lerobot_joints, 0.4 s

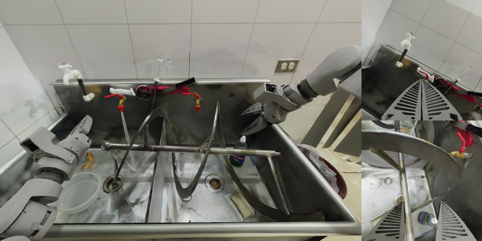R joints -25 -74 -10 -128 11 -49 69, 543 -242 465, 45 35 -82, 89 -23 39, 83. L joints 87 0 -27 -147 -47 22 2, 508 380 521, 99 11 3, 8 -88 46, 0. Base. Camera 52 28 838, 81 0 -58, -1 -100 -1
{"right_j1.pos": -25.1, "right_j2.pos": -74.5, "right_j3.pos": -9.8, "right_j4.pos": -127.9, "right_j5.pos": 11.5, "right_j6.pos": -49.1, "right_j7.pos": 69.2, "right_grip.pos": 69, "left_j1.pos": 87.4, "left_j2.pos": -0.1, "left_j3.pos": -26.8, "left_j4.pos": -147.0, "left_j5.pos": -47.0, "left_j6.pos": 21.6, "left_j7.pos": 1.7, "left_grip.pos": 0, "forward.pos": 0.0, "left.pos": 0.0, "turn_left.pos": 0.0}

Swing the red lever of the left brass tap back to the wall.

{"right_j1.pos": -25.1, "right_j2.pos": -74.5, "right_j3.pos": -9.8, "right_j4.pos": -127.9, "right_j5.pos": 11.4, "right_j6.pos": -49.1, "right_j7.pos": 69.2, "right_grip.pos": 70, "left_j1.pos": 87.4, "left_j2.pos": -0.1, "left_j3.pos": -26.7, "left_j4.pos": -147.0, "left_j5.pos": -46.9, "left_j6.pos": 21.6, "left_j7.pos": 1.6, "left_grip.pos": 0, "forward.pos": 17.5, "left.pos": -8.7, "turn_left.pos": -0.1}
